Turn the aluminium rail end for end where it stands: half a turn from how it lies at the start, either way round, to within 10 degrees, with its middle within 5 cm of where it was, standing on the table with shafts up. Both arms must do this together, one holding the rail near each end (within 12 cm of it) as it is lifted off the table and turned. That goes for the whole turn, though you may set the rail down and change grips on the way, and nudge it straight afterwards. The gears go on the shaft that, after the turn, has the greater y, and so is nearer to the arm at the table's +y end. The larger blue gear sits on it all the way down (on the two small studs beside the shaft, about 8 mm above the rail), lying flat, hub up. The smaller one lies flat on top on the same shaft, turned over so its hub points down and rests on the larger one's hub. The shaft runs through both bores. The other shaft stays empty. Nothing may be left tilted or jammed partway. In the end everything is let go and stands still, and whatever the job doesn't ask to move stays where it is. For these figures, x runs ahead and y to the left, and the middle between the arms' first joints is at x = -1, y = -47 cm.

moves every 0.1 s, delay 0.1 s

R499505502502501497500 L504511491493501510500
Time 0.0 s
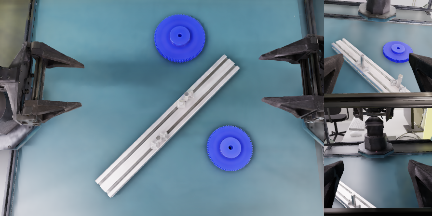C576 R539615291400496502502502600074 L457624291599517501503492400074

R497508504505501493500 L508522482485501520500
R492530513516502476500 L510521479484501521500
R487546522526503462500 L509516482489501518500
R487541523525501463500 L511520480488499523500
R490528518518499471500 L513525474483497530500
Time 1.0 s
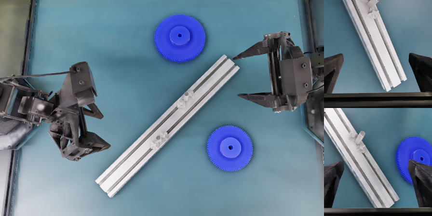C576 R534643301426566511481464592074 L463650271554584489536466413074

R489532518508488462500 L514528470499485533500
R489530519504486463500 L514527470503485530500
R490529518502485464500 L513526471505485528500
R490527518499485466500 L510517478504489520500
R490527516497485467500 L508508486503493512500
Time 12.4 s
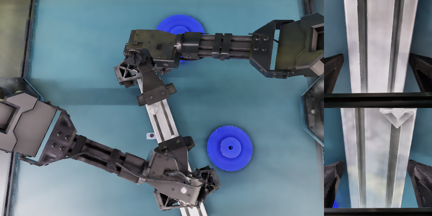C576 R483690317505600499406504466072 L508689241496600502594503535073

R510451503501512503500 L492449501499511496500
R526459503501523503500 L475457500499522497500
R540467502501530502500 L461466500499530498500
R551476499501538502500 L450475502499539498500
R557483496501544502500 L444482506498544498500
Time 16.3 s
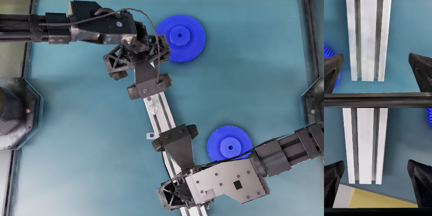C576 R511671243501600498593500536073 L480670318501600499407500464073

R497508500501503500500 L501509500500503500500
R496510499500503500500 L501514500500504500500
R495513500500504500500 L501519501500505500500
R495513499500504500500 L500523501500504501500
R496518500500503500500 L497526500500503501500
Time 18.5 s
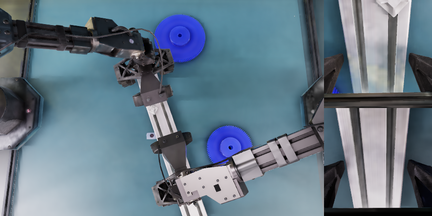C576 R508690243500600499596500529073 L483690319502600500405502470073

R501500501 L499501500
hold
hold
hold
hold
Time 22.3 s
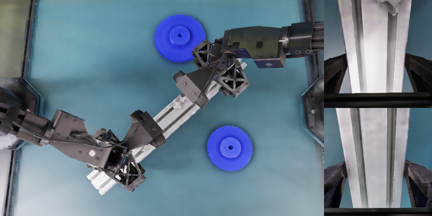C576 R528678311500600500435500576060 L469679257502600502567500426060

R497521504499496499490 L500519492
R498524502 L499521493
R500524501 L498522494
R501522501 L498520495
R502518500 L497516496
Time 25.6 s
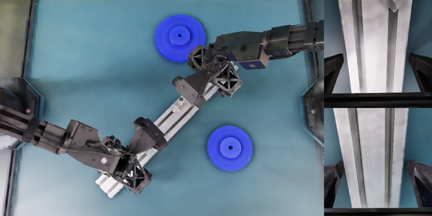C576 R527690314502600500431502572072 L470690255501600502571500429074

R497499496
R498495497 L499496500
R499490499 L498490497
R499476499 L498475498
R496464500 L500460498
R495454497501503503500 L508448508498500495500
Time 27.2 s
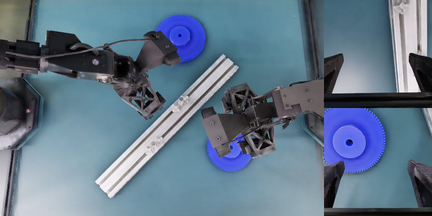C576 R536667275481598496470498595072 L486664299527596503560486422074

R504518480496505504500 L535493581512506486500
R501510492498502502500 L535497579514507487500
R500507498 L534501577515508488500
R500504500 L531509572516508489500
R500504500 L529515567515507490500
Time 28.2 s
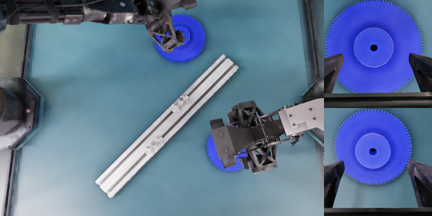C576 R538673268477597493476501597072 L504674347549584523541501409074

L506491506501499497500
L507490506501499497500
L505491505501499497500
L504492504
L502495504
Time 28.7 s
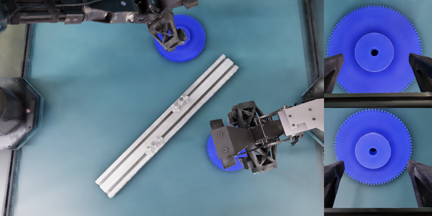C576 R538673268477597493476501597072 L506673348551583524541501409074

L502495503
L501497502
L501497500
hold
hold
L501498500
L501498499
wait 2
L501506500
L501512502
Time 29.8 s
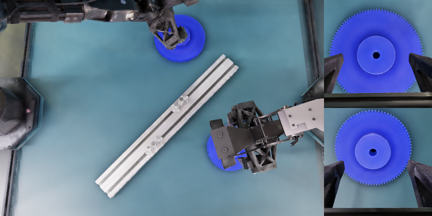C576 R538673268476597493476501597072 L506672349552582525541501409074

L500527501
L498542500
L496544500498500503500
L494542499498500503500
L493531498498500503500
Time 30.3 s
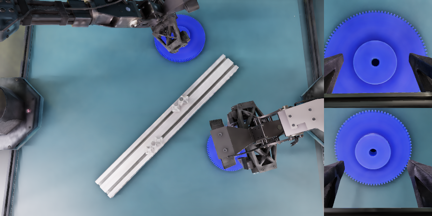C576 R538673268476597493476501597072 L509680350554580525541501409074

L493524497498500503500
L493518497498500503500
L493516497499500503500
L492515497499500503500
L493514497499500503500
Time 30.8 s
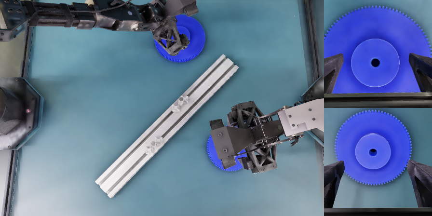C576 R538673268476597493476501597072 L509684350554580525542500409074

L493514497499500503500
L494513497499500503500
L494510498
L496506499
L499503500
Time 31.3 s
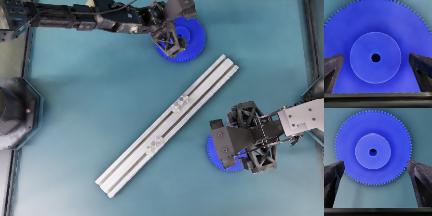C576 R538673268476597493476501597072 L507686349552581525542501409074

L499502500
hold
hold
hold
L500500500499500500472
L500500500499500500472
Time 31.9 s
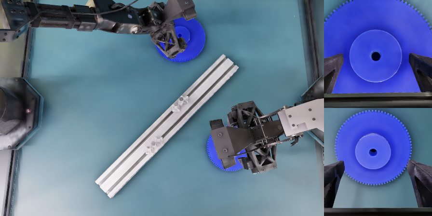C576 R538673268476597493476501597072 L507687349552582525542501409068

L500499500500500500483
L501499500500500500486
L500499500500500500486
L500500500500500500486
L500492500
L500485499
L500468498
L502453497
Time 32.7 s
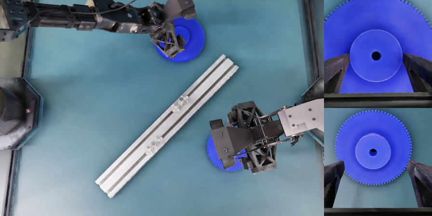C576 R538673268476597493476501597072 L506687349550583524542500409060

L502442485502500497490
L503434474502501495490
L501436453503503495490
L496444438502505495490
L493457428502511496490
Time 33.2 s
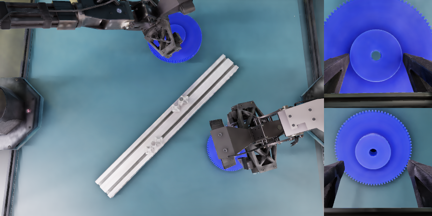C576 R538673268476597493476501597072 L502670340549584524544500410054

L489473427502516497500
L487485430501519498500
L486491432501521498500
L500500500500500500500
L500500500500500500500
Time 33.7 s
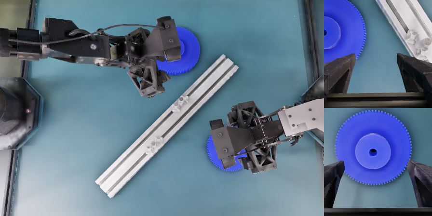C576 R538673268476597493476501597072 L497662312554583513523501403046

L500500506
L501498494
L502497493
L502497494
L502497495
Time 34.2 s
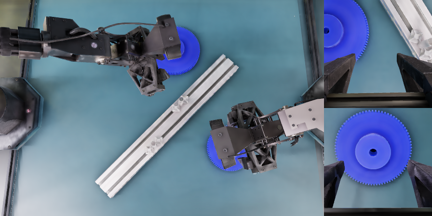C576 R538673268476597493476501597072 L496663314553584514525501403046

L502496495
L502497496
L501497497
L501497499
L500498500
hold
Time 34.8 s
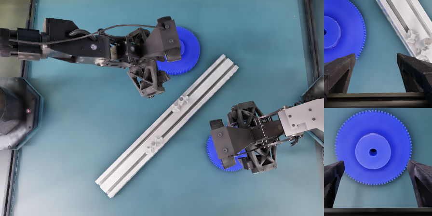C576 R538673268477597493476501597072 L497663313554583514523501403046

hold
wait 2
L502502507500499500528
L503505514500498500528
L508511531500495499517
L512518548500492499500
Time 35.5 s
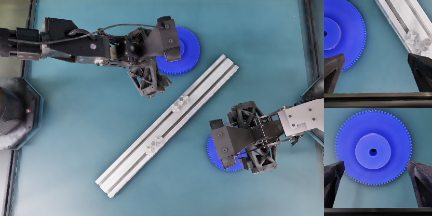C576 R538673268477597493476501597072 L497663314555583514523501403072

L515521559500491499500
L515521561500491499500
L512516546500493498500
L509512532500495499500
L506507517499497499500
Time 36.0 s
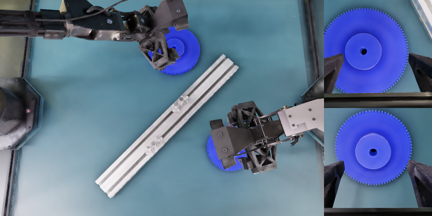C576 R538673268477597493476501597072 L502670334554582520533501406073

L505504508
L503503507
L503502506
L502503507
L502503507
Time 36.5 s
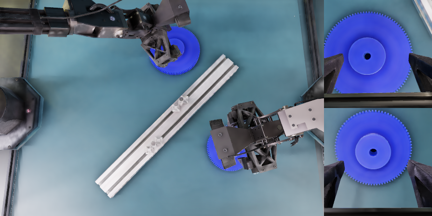C576 R538673268477597493476501597072 L503670336555581520534500406073

L501503505
L501501504
hold
hold
hold
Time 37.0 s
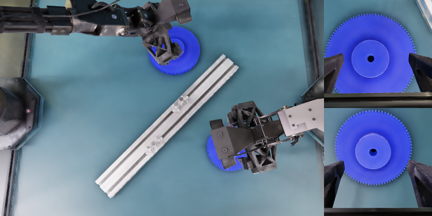C576 R538673268477597493476501597072 L504671337555581520535500406073

hold
L499503500
L499504501
L497511503500499501500
L495518505
L493523506500498502500
L492527505500498502500
L492529502
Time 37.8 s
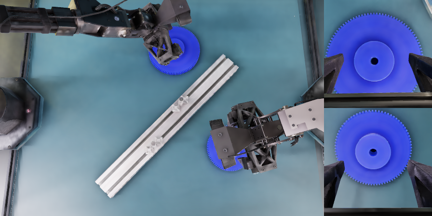C576 R538673268477597493476501597072 L504676339554581522535501406073

L493530500
L494528499
L495524498
L495518497
L494512497
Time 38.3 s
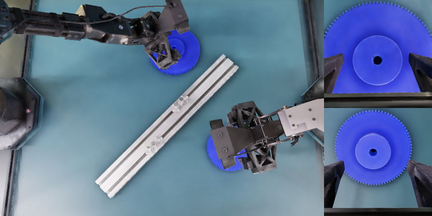C576 R538673268477597493476501597072 L503685340554581522536502407073

L494508498
L494507498
L494505498
L494505498
L493506498
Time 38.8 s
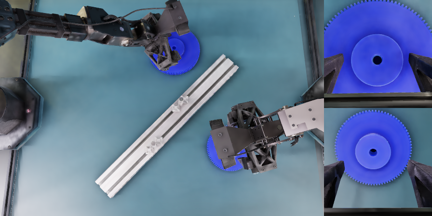C576 R538673268477597493476501597072 L503687340554581522536502407073

L497502499
L497502499
hold
hold
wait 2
L500500500500499500472
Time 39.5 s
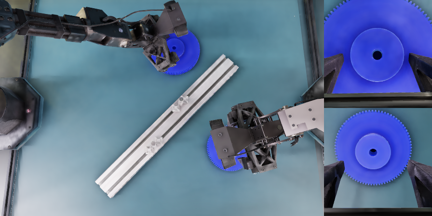C576 R538673268477597493476501597072 L502688340553582522536501407073

L500500500500499500472
L499500501500500501483
L499500500500500501486
L500500501500500501486
L500500501500500501486
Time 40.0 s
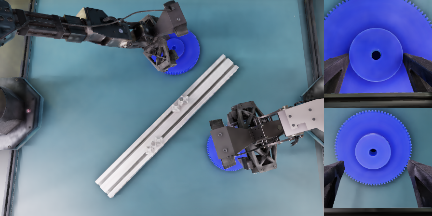C576 R538673268477597493476501597072 L502688339553582522537501407060

L500492501
L500486500
L501467498
L502450497
L504435486501501496490
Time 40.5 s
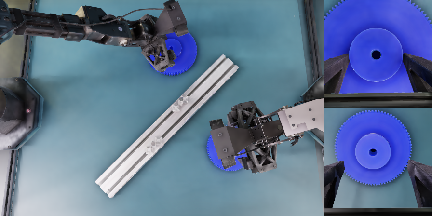C576 R538673268476597493476501597072 L499686339548585521537502407060

L506427476502502494490
L505435456502506493490
L501447442502510494490
L495467431501516496490
L492480426500520497490
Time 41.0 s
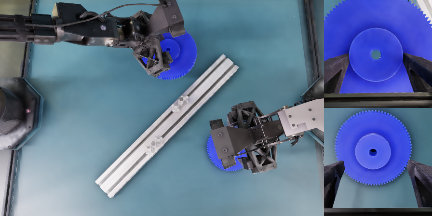C576 R538673268476597493476501597072 L497667325551584519531502405060

L490487425500521497490
L489489425499521496490
L490489425499521496490
L490489425499521496490
L491490428499520496490
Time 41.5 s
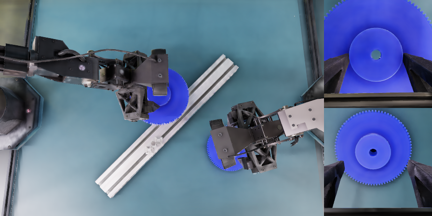C576 R538673268476597493476501597072 L490665295554584502501502400060

L490491429499520496490
L493493443499514496490
L495493455499509496490
L498495471499504497490
L500497480499502497490
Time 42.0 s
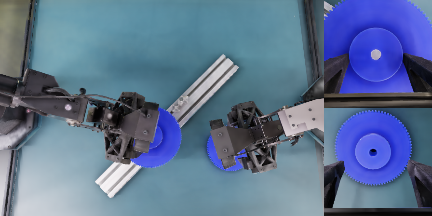C576 R538673268476597493476501597073 L485666271553584490479501402060

L502496488499501497490
L502499492
L502498494
L502498494
L502497494
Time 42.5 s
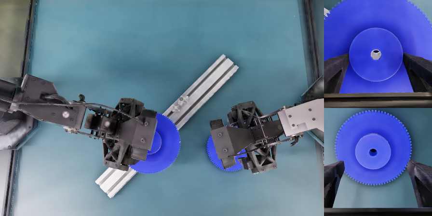C576 R538673268476597493476501597073 L485666269554584489478501402060

L503497494
L502497494
L502498494
L502498497
hold
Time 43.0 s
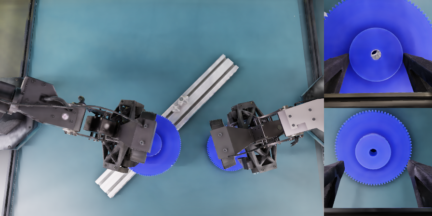C576 R538673268476597493476501597073 L485666268555583488478501403060

L502498500
hold
L501498500
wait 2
L503500501
L504502503
L505503504
L506503505
L506503505
L506502506
